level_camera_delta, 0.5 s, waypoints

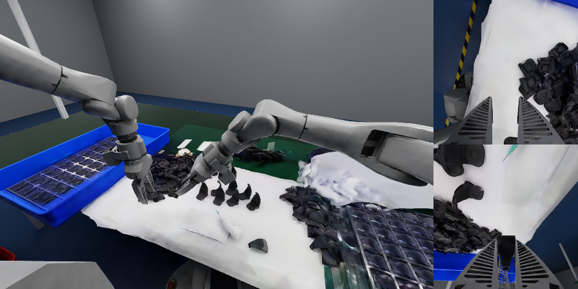R -128 465 475, -64 76 10, -15 0 -99, 33. L -257 496 471, 6 100 0, 7 0 100, 53. Base. Camera 585, 0 51 86, 100 0 0

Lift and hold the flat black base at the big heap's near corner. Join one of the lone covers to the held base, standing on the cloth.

R661500603498532500467 L499500500500500500502
